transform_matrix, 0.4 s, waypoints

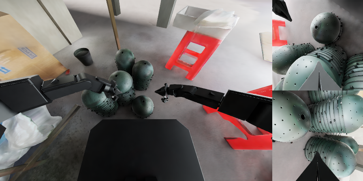R 514 -138 238, 29 75 -59, 43 45 78, 0. L 472 130 304, 15 -60 -78, -60 58 -56, 0. Base. Camera 218 22 771, 50 0 -87, 0 -100 0
right matrix: -0.855 0.432 0.286 0.514 0.480 0.451 0.752 -0.138 0.196 0.781 -0.593 0.238; gripper: 0.000
left matrix: -0.790 -0.596 0.145 0.472 -0.548 0.580 -0.602 0.130 0.274 -0.556 -0.785 0.304; gripper: 0.000
base: 0.000 0.000 0.000

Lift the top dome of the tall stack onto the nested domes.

right matrix: -0.794 0.491 0.359 0.533 0.572 0.402 0.716 -0.100 0.207 0.773 -0.599 0.306
left matrix: -0.837 -0.537 0.101 0.530 -0.462 0.597 -0.656 0.183 0.292 -0.596 -0.748 0.381
